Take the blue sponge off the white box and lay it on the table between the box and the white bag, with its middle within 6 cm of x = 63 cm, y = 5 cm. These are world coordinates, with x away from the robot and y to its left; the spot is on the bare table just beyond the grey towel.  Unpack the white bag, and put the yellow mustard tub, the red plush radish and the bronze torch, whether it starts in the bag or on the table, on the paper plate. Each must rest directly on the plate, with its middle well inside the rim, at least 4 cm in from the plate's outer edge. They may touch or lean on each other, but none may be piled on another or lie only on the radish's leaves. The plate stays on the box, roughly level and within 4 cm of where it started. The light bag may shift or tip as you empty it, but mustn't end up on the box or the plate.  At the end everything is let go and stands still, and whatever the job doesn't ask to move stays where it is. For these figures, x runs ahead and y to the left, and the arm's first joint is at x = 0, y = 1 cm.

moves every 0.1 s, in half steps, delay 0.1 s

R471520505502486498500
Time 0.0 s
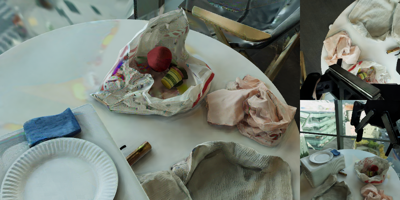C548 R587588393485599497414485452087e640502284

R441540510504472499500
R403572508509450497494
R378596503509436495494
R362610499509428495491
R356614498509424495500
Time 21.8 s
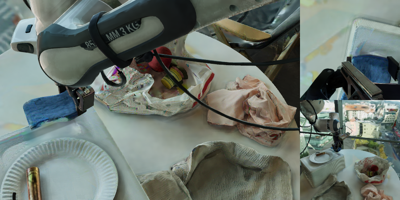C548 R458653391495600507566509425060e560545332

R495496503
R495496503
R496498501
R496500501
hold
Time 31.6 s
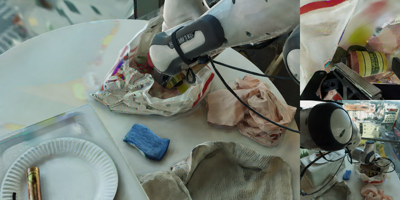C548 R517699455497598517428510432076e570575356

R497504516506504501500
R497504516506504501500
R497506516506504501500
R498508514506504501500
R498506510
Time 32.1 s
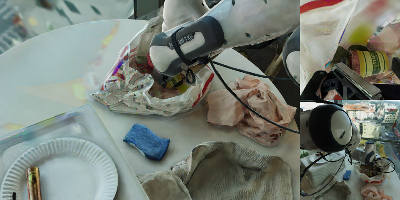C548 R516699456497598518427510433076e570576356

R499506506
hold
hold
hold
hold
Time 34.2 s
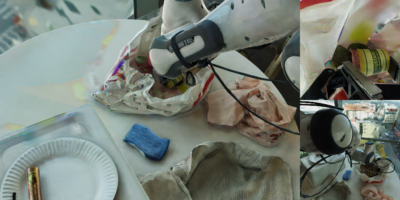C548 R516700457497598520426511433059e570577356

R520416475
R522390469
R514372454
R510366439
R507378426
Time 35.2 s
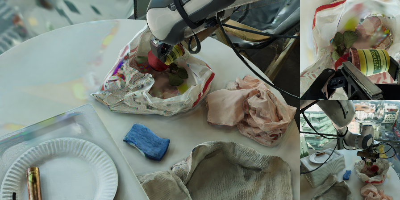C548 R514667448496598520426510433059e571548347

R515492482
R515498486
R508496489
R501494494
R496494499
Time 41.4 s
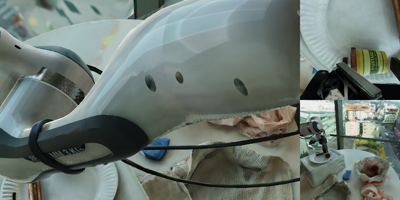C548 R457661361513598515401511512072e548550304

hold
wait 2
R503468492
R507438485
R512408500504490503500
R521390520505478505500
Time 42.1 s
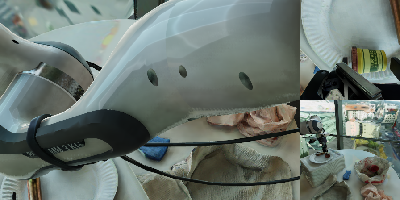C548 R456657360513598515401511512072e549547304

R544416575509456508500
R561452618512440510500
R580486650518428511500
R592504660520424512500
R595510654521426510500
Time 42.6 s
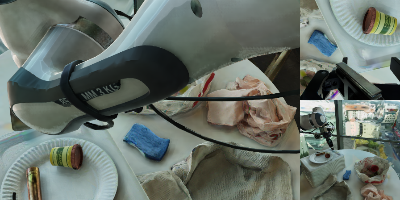C548 R463645377502598522402506482072e557535308

R591508645521430510500
R586510638519438507500
R582510638519446507500
R582516640517454505505
R579522641517460505505
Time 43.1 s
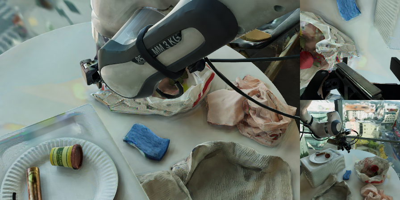C548 R481648407487595530416505447072e565530321

R581528642515468505507
R581534642513474504500
R579542643512480502505
R576548647512482502500
R569552652511482504505
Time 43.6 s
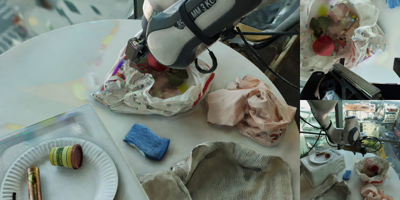C548 R501653433481593532426508434081e574532337

R566556657513484504500
R549572652511486504500
R534588646511488504500
R498606619510490504500
R473618599510494504500
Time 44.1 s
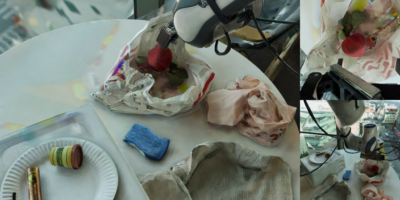C548 R516662456478592533431510428085e581542353

R462612571508496503500
R461598550508496503500
R469566537508498503500
R480538533508498503500
R487518530508498503500
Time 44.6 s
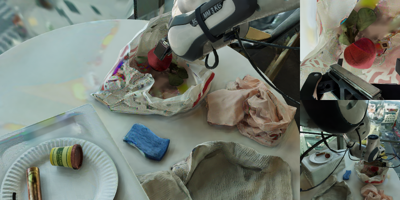C548 R513678464477591533432510427085e580559360

R489510527508498503500
R492510521506498501500
R493512519506498501500
R495514515
R496512511
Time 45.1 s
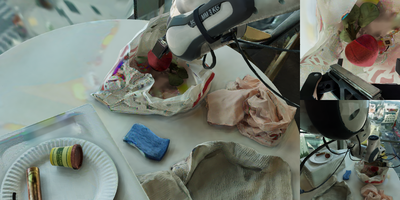C548 R512678466476591535433511427085e580562361

R499508508
R499502504
hold
R502494500
R502494498
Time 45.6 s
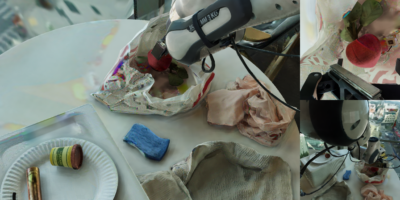C548 R511680467476590536433512427085e579565361

R503496496
R503498496
R503498494
R503498494
R503498494
R503498494
R494518509
R484536524
R478552531
R476564534
R476566534
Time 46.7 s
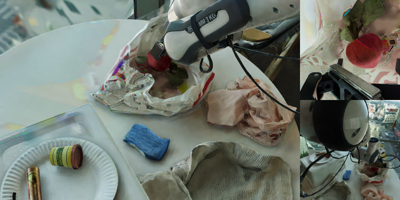C548 R510683469476590536433512426085e579569362

R478562533
R480554533
R480548531
R485546526
R491546519
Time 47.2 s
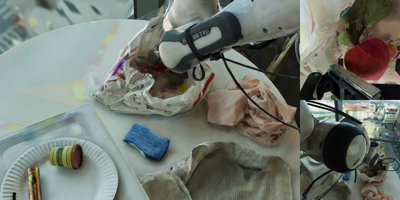C548 R508692472476590536434512426085e578582363

R494536513
R494524509
R494514509
R497508508
R497506506
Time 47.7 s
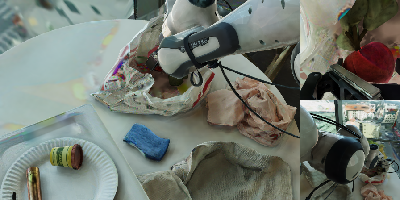C548 R507696473476590536434512426085e579588362

R499508504
R499508504
R499506504
R499502504
hold
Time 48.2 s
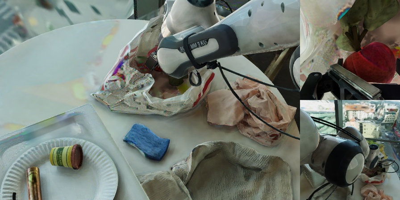C548 R507697474476590536433512427085e579590362

hold
hold
hold
hold
hold
R500500498500500500460
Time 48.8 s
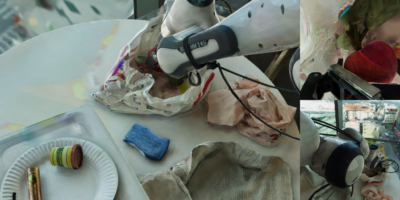C548 R507697474476590536433512427085e579591362

R500500498500500500460
R500500498500500500460
R500500498500500500460
R501502496500500500460
R501502496500500500460
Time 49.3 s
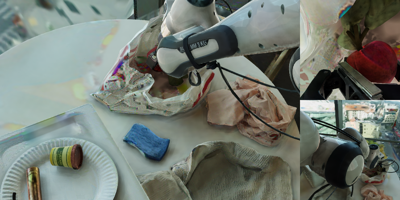C548 R507697474476590536433512427067e579591362

R501502496500500500460
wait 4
R492494478
R483486458
R475470443
R471456432
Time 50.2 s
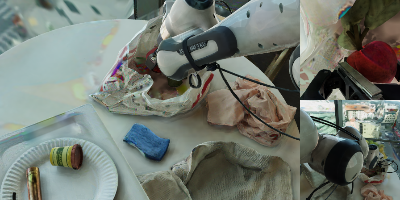C548 R505696472475589537433512427067e578588362

R482426430
R497398435
R519366438
R537346437
R546336433
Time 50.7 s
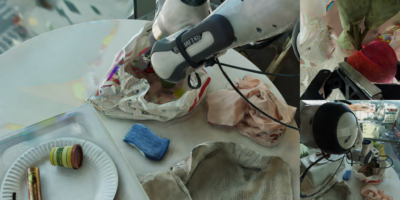C548 R501685462475589537433512427067e574570358

R551334428
R544350422
R536368421
R521396435
R508418451
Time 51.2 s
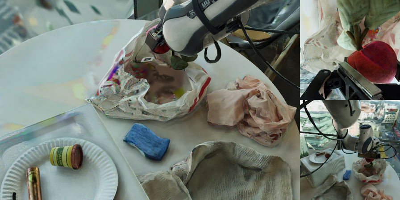C548 R507659453476590537433512427067e578543351

R503446472
R500468486
R499482496
R498488500
R493486503
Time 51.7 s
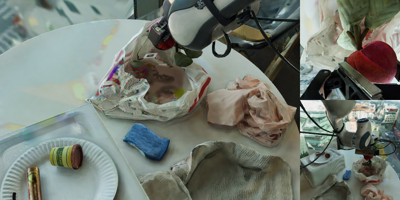C548 R509652448476590536432511427067e580534346

R491484503
R491484505
R493488503
R495494503
hold
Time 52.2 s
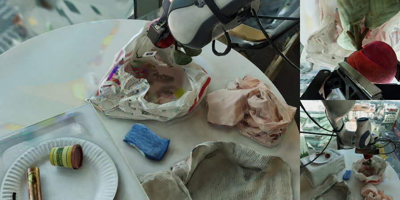C548 R508650448476590537433512427067e580534345

hold
R499502504
R497502504
R497502504
R498502502
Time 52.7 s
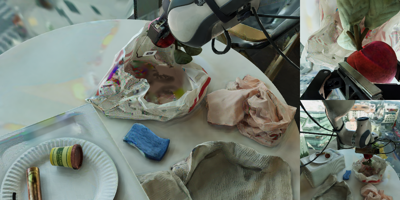C548 R508650448476590536433512427067e580534345

R498504502
R498504502
R498504502
R500504502
R489494472498502500490
R480484440498504500490
R458468400496508497490
R444454367496510497490
R440444344494512497490
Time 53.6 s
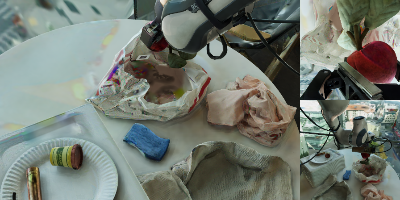C548 R502649441477590537432512428067e577532341

R441440336494514497490
R449448335492516497490
R457456338493518495490
R456466340493518495490
R454474344493518495490
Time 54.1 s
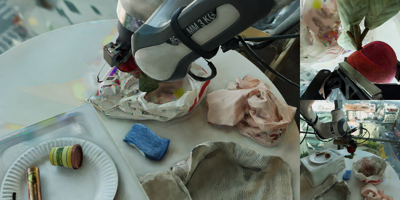C548 R486640413483592536427513433067e571525322

R449484345494518497490
R449492347494518497490
R449498347495520495490
R449500347495520495490
R447498349495520495490
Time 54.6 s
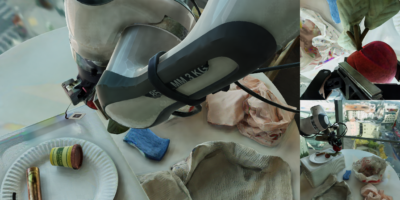C548 R473639383489593535421513440067e568522307

R442498352497518495490
R439506360497518493490
R434514365499518494490
R441544395499516494490
R449570420499512496490
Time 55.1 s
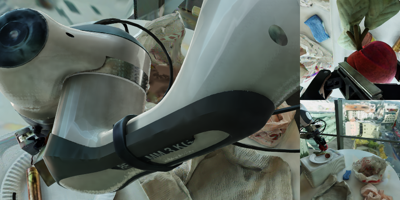C548 R462638354496594534416515448067e564524296

R467590458498508498490
R480598484496506499490
R489588496496506501490
R488576498495504503490
R495552493493502505490
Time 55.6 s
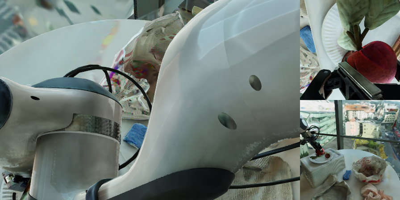C548 R458651347500593536414519452067e557532292

R500532488493502505490
R500516488491502507490
R500508488491502507490
R500508488491502507490
R500508486491502505490
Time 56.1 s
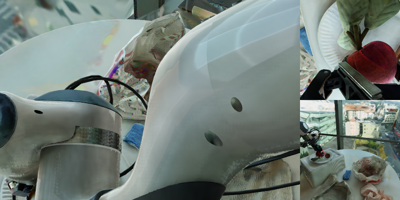C548 R458655347500593537414519452067e555535292

R502508486491502505520
R502508486491502505520
R502508488493502505520
R503504492493500503514
R505502495
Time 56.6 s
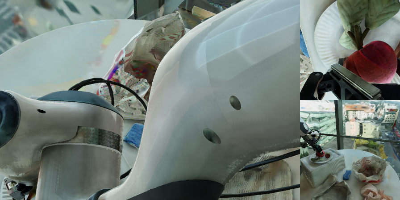C548 R457657346499594535413517453085e555535293

R507498495
R505496497
R503496496
hold
hold
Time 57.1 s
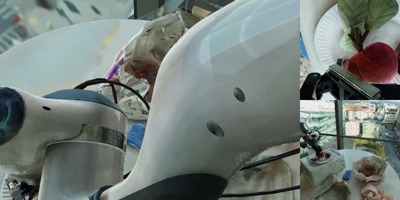C548 R458656345498594533413515453087e556534293

hold
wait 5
R508476491
R514450480
R512414476498500500500
R510386475496500499500
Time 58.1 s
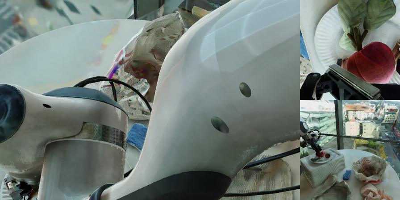C548 R458654344497595532414514452087e557532293

R500366502484500499500
R491360527473500502500
R482374548465500502500
R473390560463500502500
R464418555469500501500
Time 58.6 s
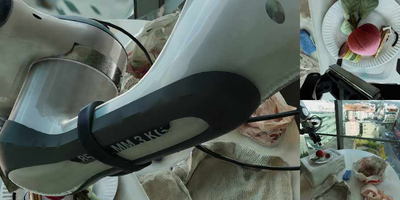C548 R456631346495598519414505450087e565524298

R458442542476500500500
R464472520486500498500
R470496507492500497500
R478510500
R484516499
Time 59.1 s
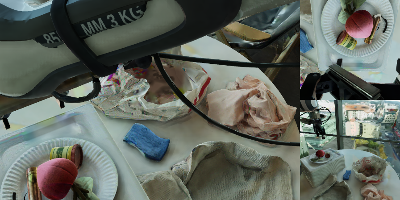C548 R452619353492600506414496450087e565524306

R487512502
R491508505
R493504507
R493502505
R495502503
